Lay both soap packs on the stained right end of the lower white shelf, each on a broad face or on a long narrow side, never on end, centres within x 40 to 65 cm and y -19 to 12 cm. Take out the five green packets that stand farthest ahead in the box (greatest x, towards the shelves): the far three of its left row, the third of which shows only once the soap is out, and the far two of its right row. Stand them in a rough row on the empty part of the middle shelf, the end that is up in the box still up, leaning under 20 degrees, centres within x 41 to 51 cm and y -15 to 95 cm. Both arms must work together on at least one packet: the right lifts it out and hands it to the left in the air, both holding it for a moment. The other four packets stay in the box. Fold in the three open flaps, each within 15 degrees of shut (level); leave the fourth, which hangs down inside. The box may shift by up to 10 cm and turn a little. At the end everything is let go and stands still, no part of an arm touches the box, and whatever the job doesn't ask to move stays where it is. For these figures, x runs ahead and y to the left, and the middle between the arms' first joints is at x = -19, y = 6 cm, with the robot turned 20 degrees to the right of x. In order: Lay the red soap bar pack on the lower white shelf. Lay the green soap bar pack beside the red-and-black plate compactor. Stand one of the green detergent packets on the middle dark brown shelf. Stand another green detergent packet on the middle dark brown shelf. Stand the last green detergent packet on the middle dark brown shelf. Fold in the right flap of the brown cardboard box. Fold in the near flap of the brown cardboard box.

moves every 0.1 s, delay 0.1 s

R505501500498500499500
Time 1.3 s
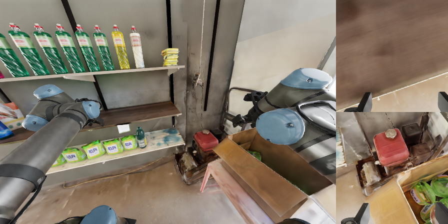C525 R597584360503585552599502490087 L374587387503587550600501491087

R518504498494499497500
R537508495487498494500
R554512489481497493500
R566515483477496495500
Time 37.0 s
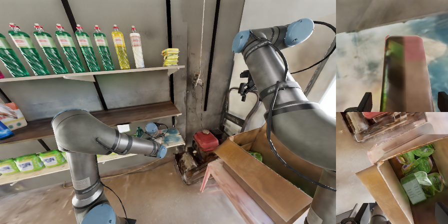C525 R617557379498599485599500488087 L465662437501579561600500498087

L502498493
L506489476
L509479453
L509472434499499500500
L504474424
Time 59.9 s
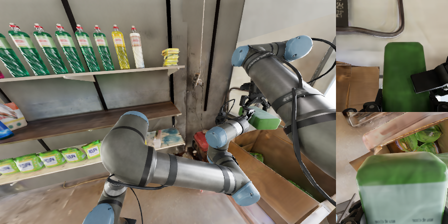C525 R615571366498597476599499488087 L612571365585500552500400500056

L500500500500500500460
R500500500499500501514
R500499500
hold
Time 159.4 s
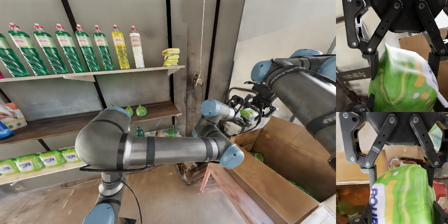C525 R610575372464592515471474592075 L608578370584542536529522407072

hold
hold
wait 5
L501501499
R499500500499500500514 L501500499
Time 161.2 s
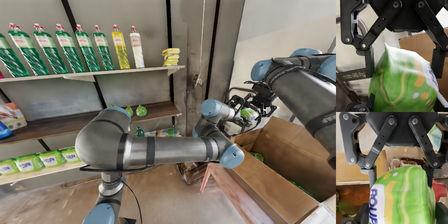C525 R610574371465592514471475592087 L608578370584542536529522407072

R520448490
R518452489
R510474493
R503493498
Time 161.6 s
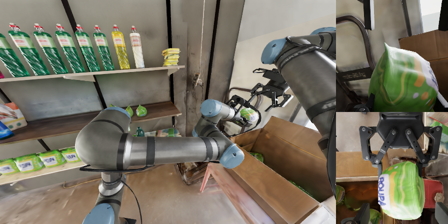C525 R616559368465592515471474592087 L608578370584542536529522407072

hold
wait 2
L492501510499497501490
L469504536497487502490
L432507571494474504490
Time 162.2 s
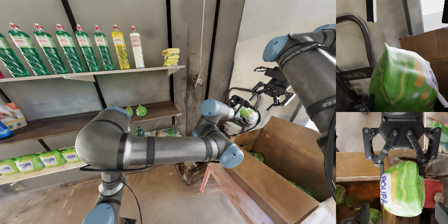C525 R616559368465592514471475592087 L605579374581543539533521408072

L391507600493461504490
L418503571495472503490
L397503574496467502490
L367502577497460502490
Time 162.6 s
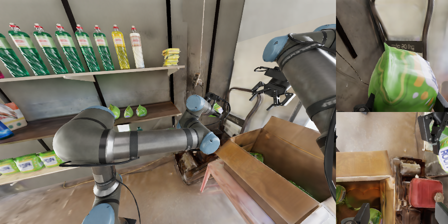C525 R616559368465592514471475592087 L574581402560550563564517425072

L378501569498464502490
L371496555501464501490
L358495546504461501490
L371495540504465501490
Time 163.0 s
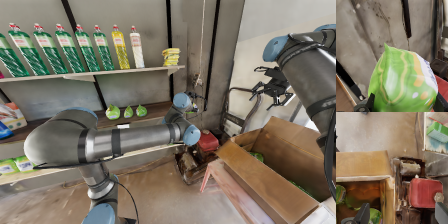C525 R616559368465592514471475592087 L521582428519551584593519468072

L384491523505470501490
L390491514506472501490
L368488513508467502490
L418491504506480502490
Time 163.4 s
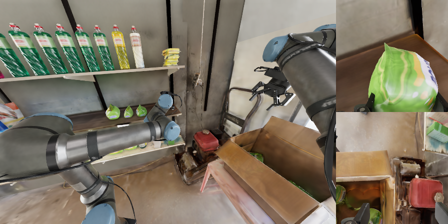C525 R616559368465592514471475592087 L478578435484544589597521507072

L463495500502492501490
L491498499
hold
hold
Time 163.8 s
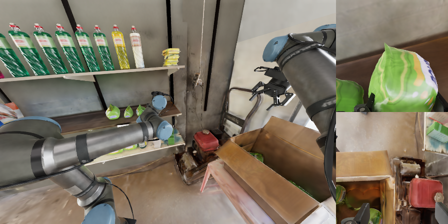C525 R616559368465592514471475592087 L469577435478542588597522514072

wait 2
L501507500
L501523500
L501530500
L500522500
L501507500
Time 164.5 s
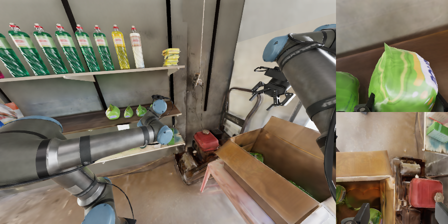C525 R616559368465592514471475592087 L469585435478542588597522514072

hold
hold
hold
L500501500500500500515
L500500500500500500515
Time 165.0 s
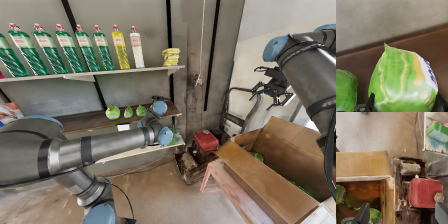C525 R616559368465592514471475592087 L469585435478542588597522514072

L500500500500500500515
L500499500500500500512
hold
hold
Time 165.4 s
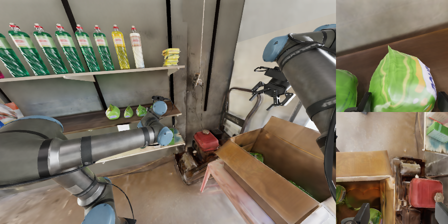C525 R616559368465592514471475592087 L469585435478542588597522514087

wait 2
L501498497
L504494487
L507488475
L508482463
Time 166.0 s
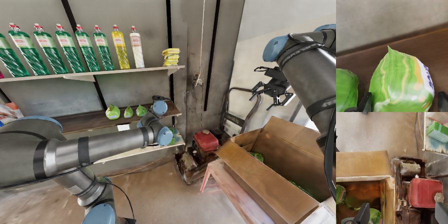C525 R616559368465592514471475592087 L470583431478542588597522514087

L506480458501500500500
L503479457502501501500
L501481461503501501500
L499485468503501501500
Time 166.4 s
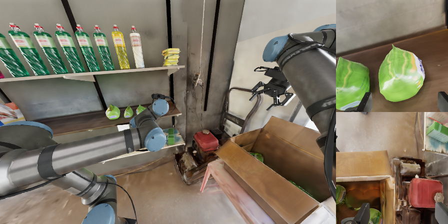C525 R616559368465592514471475592087 L472575416478540589596522514087

L498491480
L498496491
L499500498
hold
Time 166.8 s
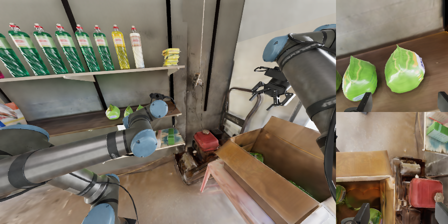C525 R616559368465592514471475592087 L471573411478539590597522514087

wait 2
R503505502500501500500
R512518506500503498500
R524538510499506496500
R536557512499509494500
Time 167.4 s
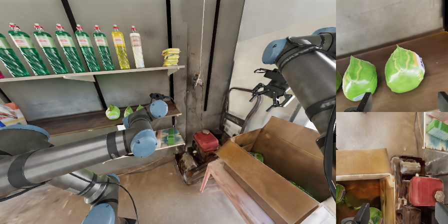C525 R620565370467593515474475593087 L471573411478539590597522514087

R543571510498512493500
R548581506499514491500
R548586499498514490500
R546587491499514491500
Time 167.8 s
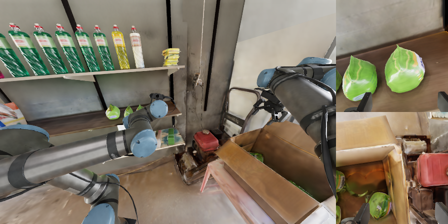C525 R636593373480596518487479597087 L471573411478539590596522514087

R540581485499513492500
R533570482499512493500
R525554483499509494500
R515534487500506496500
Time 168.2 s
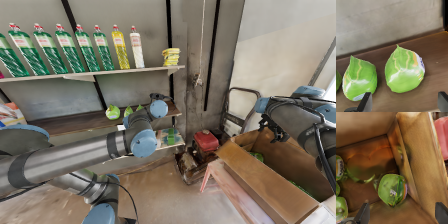C525 R649619367491598518499482598087 L471573411478539590596522514087

R506515494500502498500
R501503498
hold
hold
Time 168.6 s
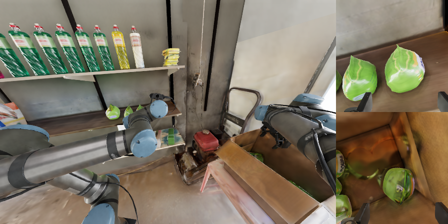C525 R651623366493598518501482598087 L471573411478539590596522514087

hold
R501505503
R504521509502501501500
R507543516503501501500
R509562520504501502500
R509571519504500502500
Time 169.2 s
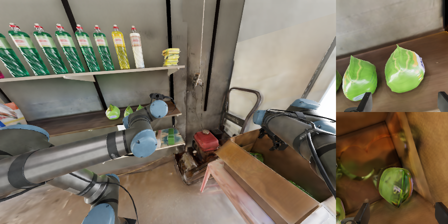C525 R653635371492597521502479598087 L471573411478539590597522514087

R507574515505500502500
R504569508505500501500
R501556504504500501500
R500536501
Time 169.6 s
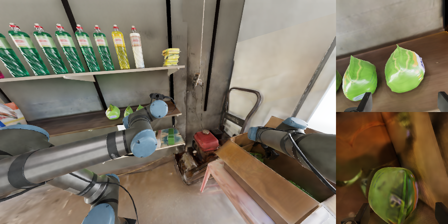C525 R655660375491596527502473596087 L471573411478539590597522514087

R500517500
R500505499
hold
hold
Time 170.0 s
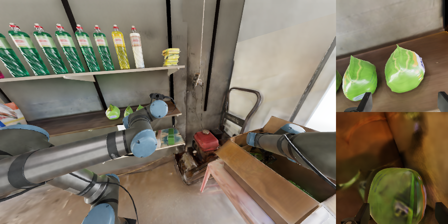C525 R655664375490596528502472596087 L471573411478539590597522514087

hold
R499506500
R499511500
R499516500
R499516500
R499516500
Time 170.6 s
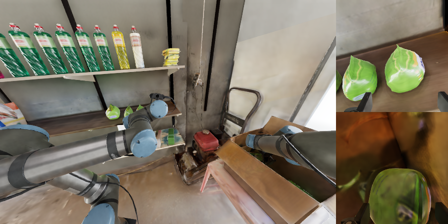C525 R655668375490596528502472596087 L471573411478539590597522514087

R499516500
R499515499
R498514497499501501500
R496507492497502502500
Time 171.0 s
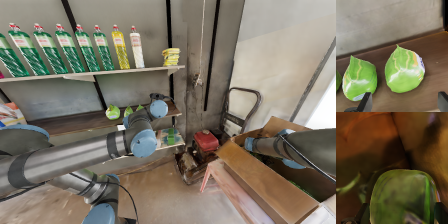C525 R654673374490596528502472596087 L471573411478539590597522514087

R495503488495503503500
R494500483494503503500
R494499484495503503500
R494498484495503503500
